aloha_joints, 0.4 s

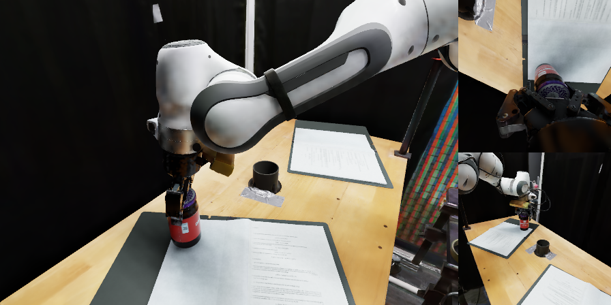R joints 24 62 11 -55 -10 122 -2, 702 413 94, 10 7 -99, -57 82 0, 88. Camera 358 661 474, 55 -67 -50, -77 -63 -1
[0.427, 1.074, 0.184, -0.956, -0.181, 2.135, -0.035, 1.00]

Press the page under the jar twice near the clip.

[0.408, 0.935, 0.197, -1.104, -0.179, 2.142, -0.022, 1.00]
